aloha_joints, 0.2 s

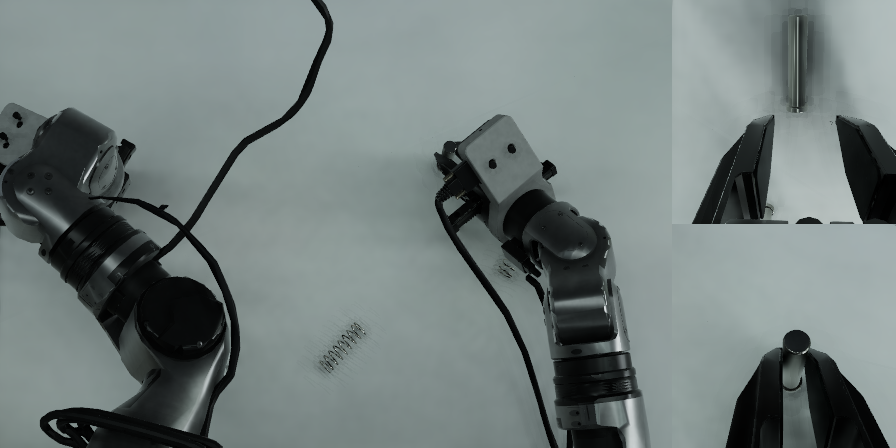R joints -34 -25 8 12 11 30 37, 367 -104 51, 62 57 -54, 68 -74 -1, 12. L joints -79 0 82 18 -12 76 78, 318 212 46, 5 12 -99, 90 -44 -1, 35. Camera 111 -13 969, 20 1 -98, 5 -100 0
[-1.376, -0.008, 1.425, 0.313, -0.216, 1.325, 1.363, 0.43, -0.586, -0.430, 0.134, 0.215, 0.191, 0.527, 0.653, 0.14]

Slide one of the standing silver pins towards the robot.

[-1.380, -0.011, 1.431, 0.306, -0.204, 1.332, 1.349, 0.42, -0.603, -0.446, 0.098, 0.321, 0.200, 0.437, 0.684, 0.00]
